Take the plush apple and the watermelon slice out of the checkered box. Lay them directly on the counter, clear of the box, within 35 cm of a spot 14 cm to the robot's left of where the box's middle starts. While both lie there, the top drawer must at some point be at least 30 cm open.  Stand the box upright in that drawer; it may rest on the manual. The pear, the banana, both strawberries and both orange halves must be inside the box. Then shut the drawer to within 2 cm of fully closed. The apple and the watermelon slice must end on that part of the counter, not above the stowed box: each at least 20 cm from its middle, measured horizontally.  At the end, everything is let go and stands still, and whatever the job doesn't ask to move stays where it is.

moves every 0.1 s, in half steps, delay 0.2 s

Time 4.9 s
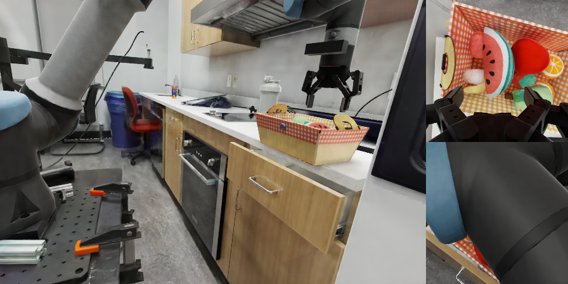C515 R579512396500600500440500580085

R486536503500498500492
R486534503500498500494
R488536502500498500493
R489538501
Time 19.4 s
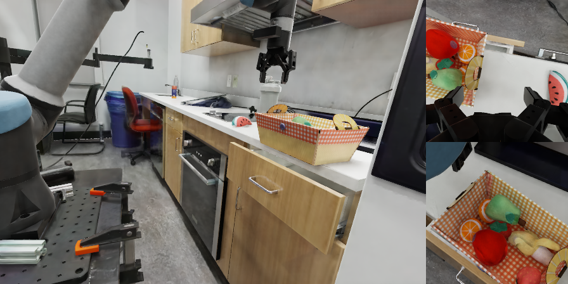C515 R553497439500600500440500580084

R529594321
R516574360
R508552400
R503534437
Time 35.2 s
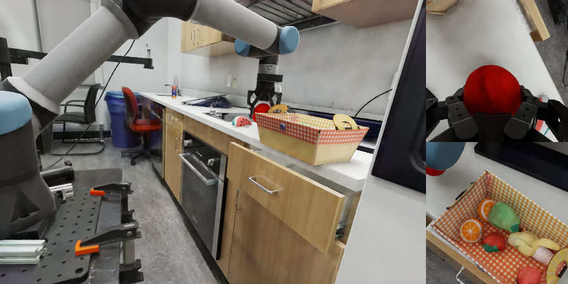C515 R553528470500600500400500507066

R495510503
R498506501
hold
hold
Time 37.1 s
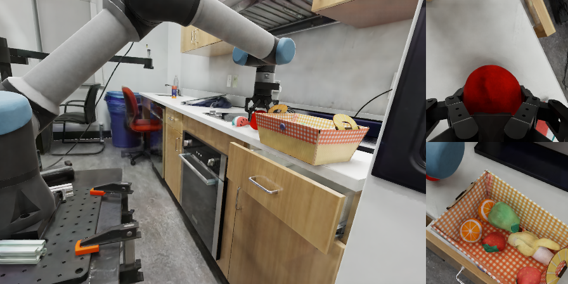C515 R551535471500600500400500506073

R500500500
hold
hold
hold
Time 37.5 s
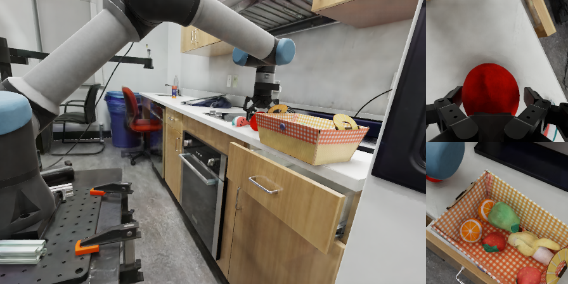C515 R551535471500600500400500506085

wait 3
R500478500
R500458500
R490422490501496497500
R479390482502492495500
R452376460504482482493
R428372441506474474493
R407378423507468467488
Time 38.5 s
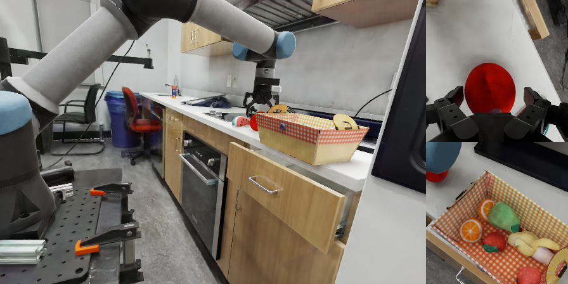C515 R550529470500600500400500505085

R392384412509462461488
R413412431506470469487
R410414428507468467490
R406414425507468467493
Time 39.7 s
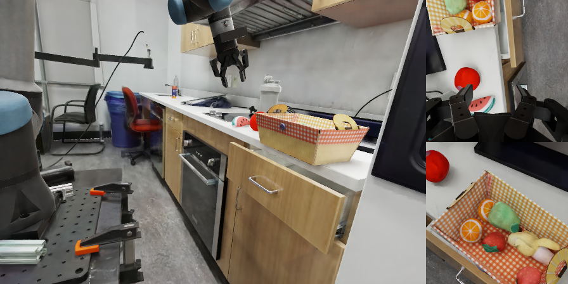C515 R518496445535592516414539468059

R457458462505486484500
R477474478502492490500
R489484488502496495500
R496490493
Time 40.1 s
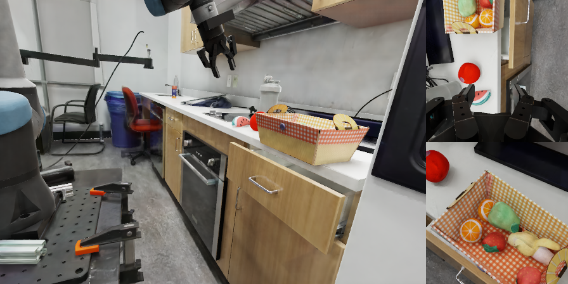C515 R509488438543588522422548460055

R497492495
R500494496
R501496497
hold
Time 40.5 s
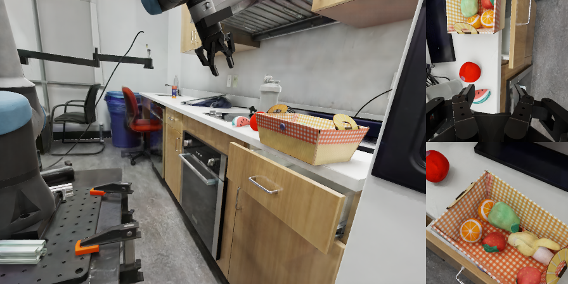C515 R508487437544587523423550459055

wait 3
R508514498
R526546486
R553594467
R578650443499500503500
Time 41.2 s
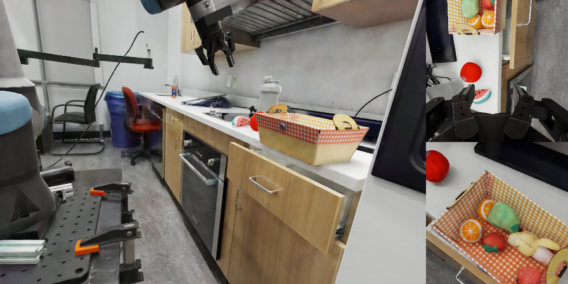C515 R508487436544586523423550460055

R593702412
R575672424
R571698399
R559716378
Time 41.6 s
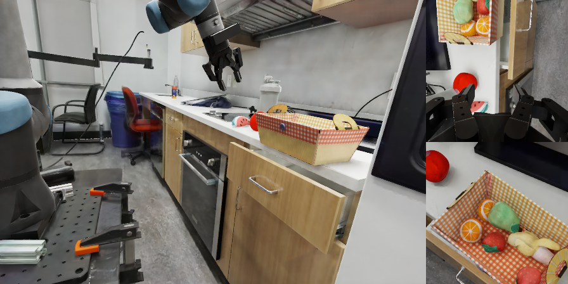C515 R517502430544587523423550460055

R543674398
R530690378
R511690367
R495692358
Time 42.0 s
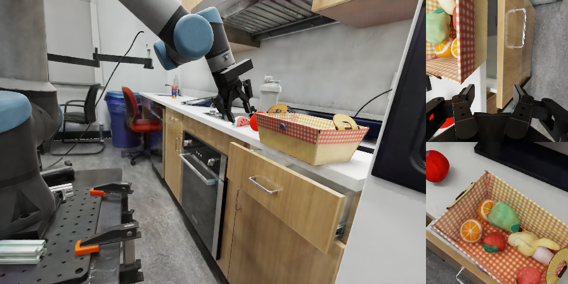C515 R525525418544587523423550460055

R479678362
R468650381
R468610410500500500500
R475570441
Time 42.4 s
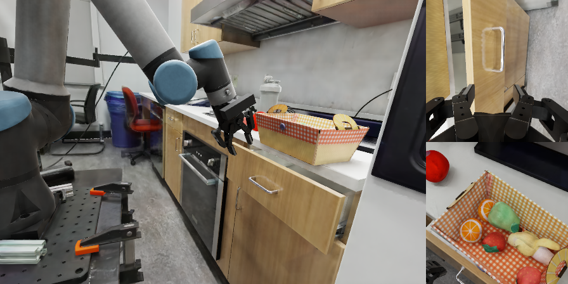C515 R525547402544587523423550460055

R484542466
R491522482
R494512492
R496508497
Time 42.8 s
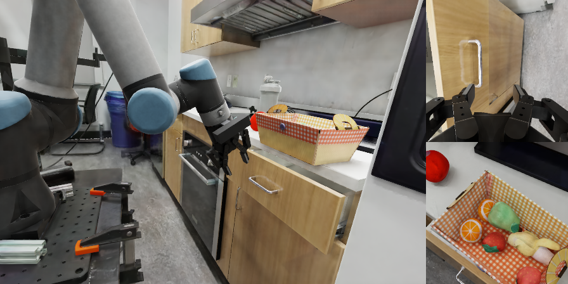C515 R522557393544587523423550460055

R497506499
R498504501
hold
hold
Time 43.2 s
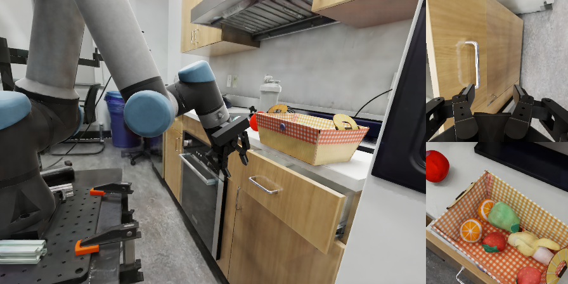C515 R522558392544587523423550460055

hold
R510508502
R517514502
R526520502
R531522504
R536524504
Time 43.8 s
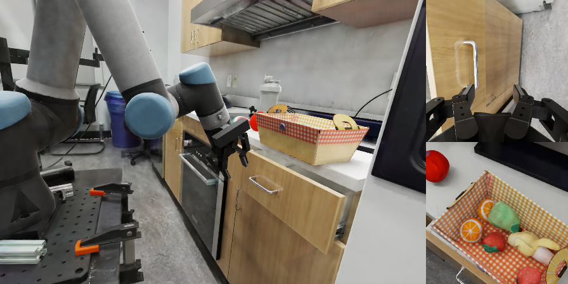C515 R522560392543587523423549460055

R539524504
R539526504
R541526505
R541526505
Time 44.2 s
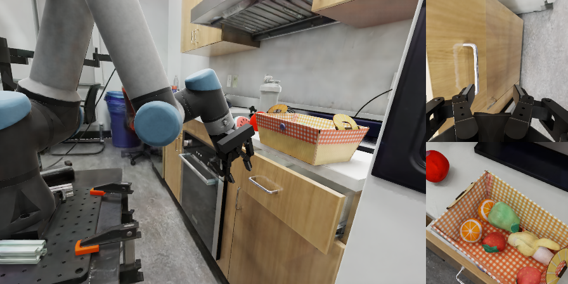C515 R526563393543587523423549460055

R541526505
R540526506
R540526506
R538526507
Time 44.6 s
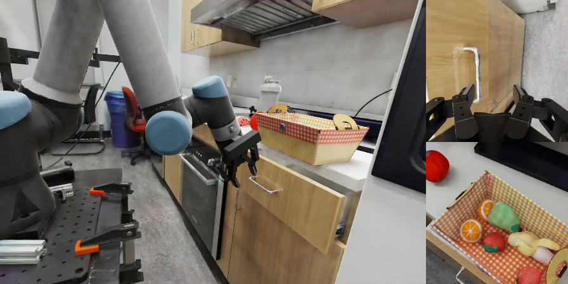C515 R530566393543587523423549460055

R536528508
R532530510
R531532511
R526530511
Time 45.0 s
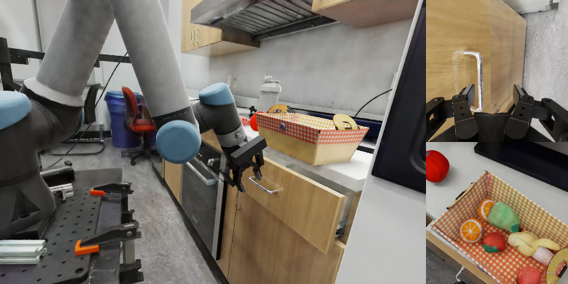C515 R534570393543587523423549460055

R524526510
R512518505
R503510501
R496504497
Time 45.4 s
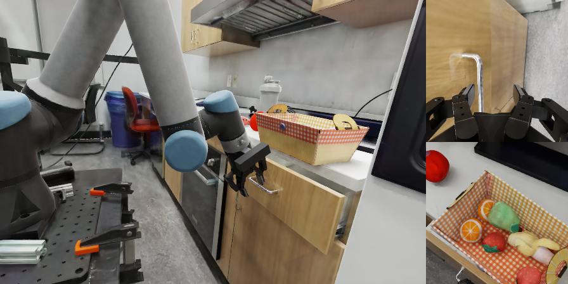C515 R537574394543587523423549460055

R490500494
R487500493
R484500491
R477498487
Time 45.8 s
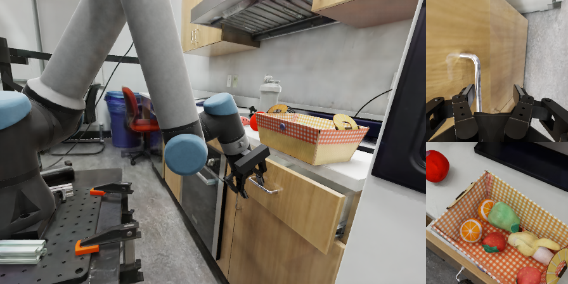C515 R537575394543587523423549460055

R471498484501498502500
R465496480502498504500
R459496479503498505500
R456496476502498508500
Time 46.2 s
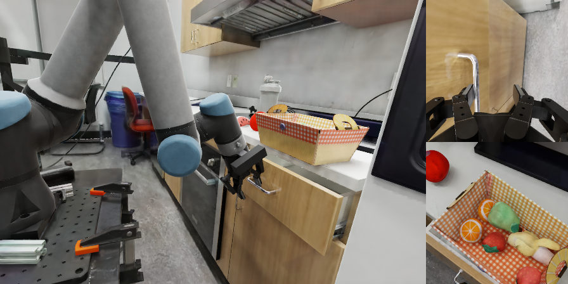C515 R534575393543587523423549460055

R456498476502498508500
R456498476502498508500
R459498479502498508500
R458498477502498508500
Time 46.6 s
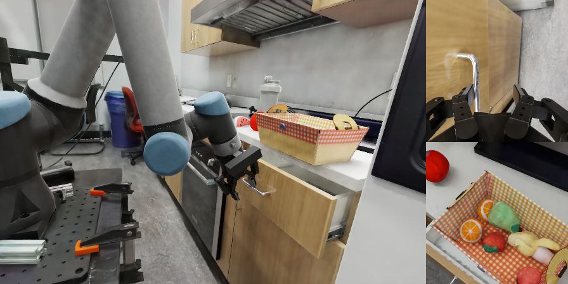C515 R529575390541588525422548459055

R458498477502498508500
R457498475502498508500
R456498476502498508500
R455498474502498508500
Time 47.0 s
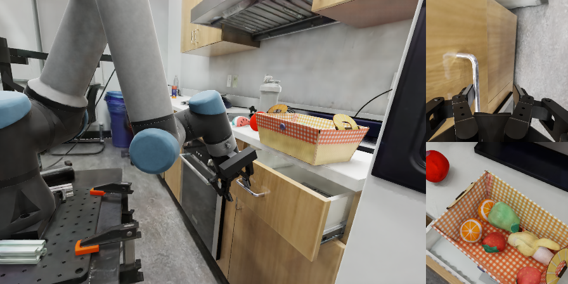C515 R524575388538589526421546459055

R455498474502498508500
R455498474504498507500
R456498476504498507500
R456498478504498507500
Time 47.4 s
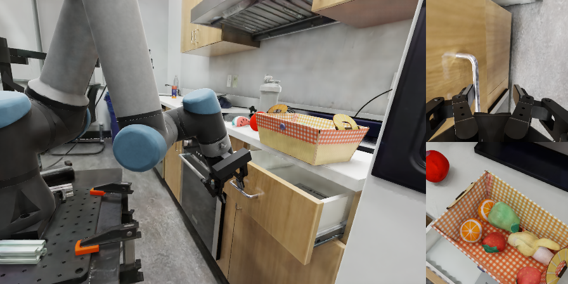C515 R519575385535590527420543458055

R456500476502498508500
R456500476502498508500
R456500476502498508500
R456500476502498508500
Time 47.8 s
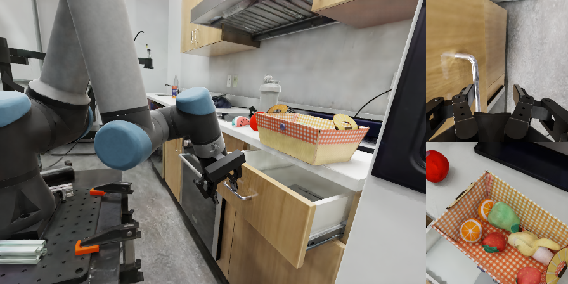C515 R514575383532590529419542458055

R455498474502498508500
R453498475502498508500
R456498478502498508500
R456498478502498508500
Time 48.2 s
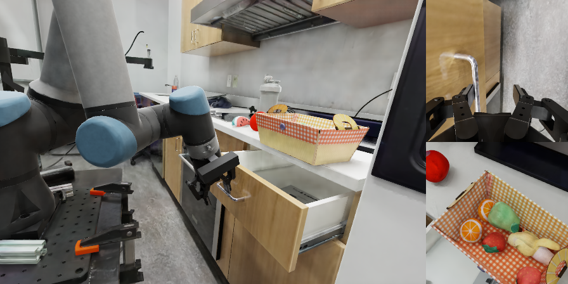C515 R509575380528591530418540458055

R456498478502498508500
R456498476502498508500
R456500476502498508500
R455500474502498508500
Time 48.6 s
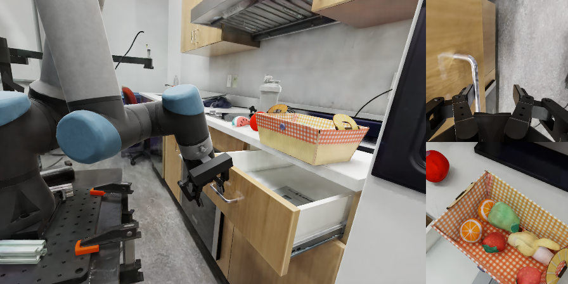C515 R504575377525592531418537457055

R453500475502498508500
R453500475502498508500
R456498478502498508500
R456498478502498508500
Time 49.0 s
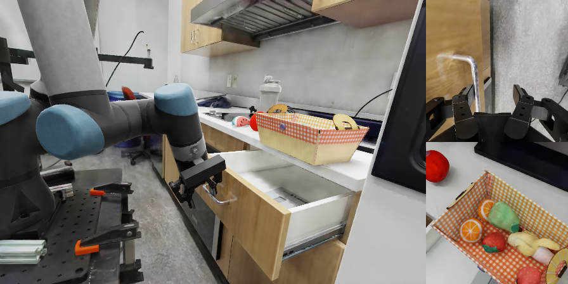C515 R498575374522592532417535457055

R456498478502498508500
R456498478502498508500
R456498476502498508500
R454500477502498508500
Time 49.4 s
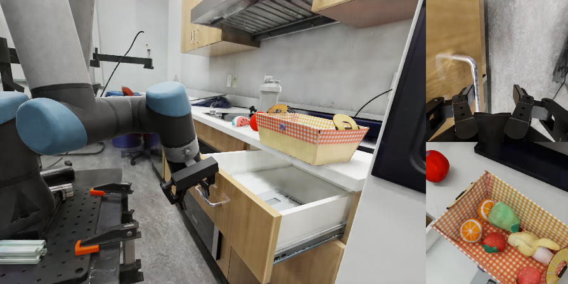C515 R493575372519592533416533456055

R454500477504498507500
R454500477504498507500
R456500478504498507500
R456498478502498508500
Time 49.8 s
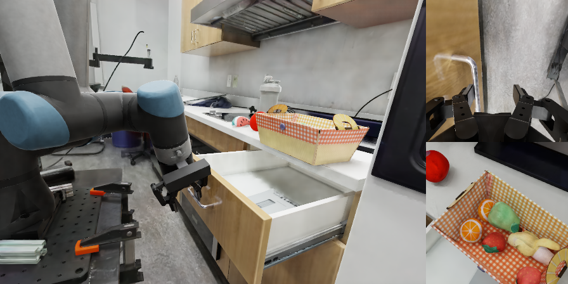C515 R488575369515593535416530456055

R456498478502498508500
R456498476502498508500
R459500479501498506500
R468486483
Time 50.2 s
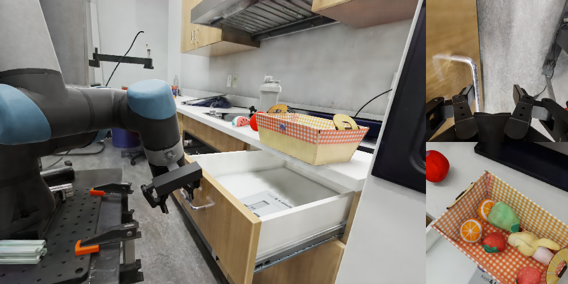C515 R483575366512592536415528456055

R478474489
R487444493
R494416497
R502384499500500500492
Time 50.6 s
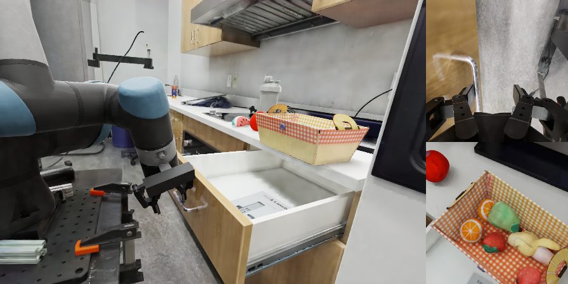C515 R479573365510592537415527455055

R507360501500500500492
R513358502499500498489
R514362504
R512396505499500498494
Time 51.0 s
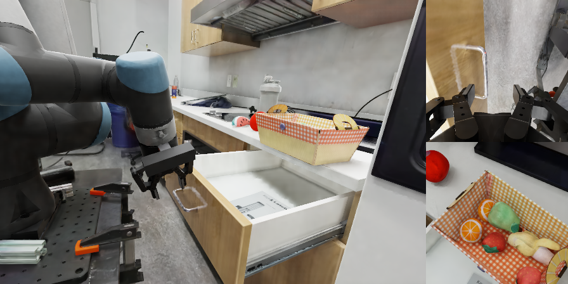C515 R478562364509592537415526455052

R509430504
R505458502
R504476503
R503486501
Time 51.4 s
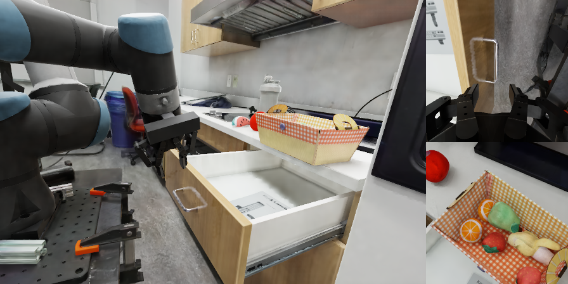C515 R480549365509592537414526455044

R503490501
R503494501
R502496499
hold
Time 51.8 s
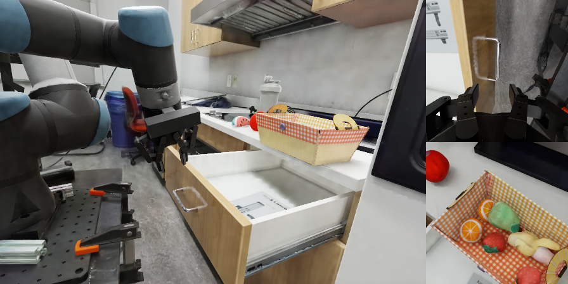C515 R480547365509592537415526455044

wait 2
R508496498498500501500
R529478496495500503500
R562452494488502504500
R605424496482504505500
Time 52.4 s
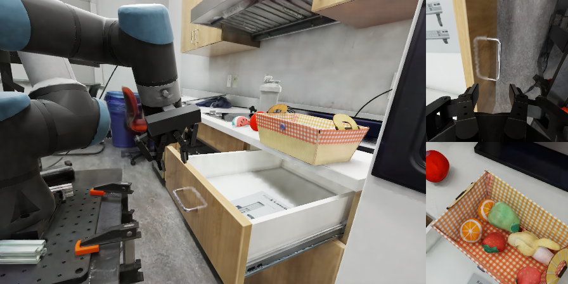C515 R480546365510593537415527455044

R650398509477506503500
R692382529473508501500
R724372560470512495500
R682402557477510494500
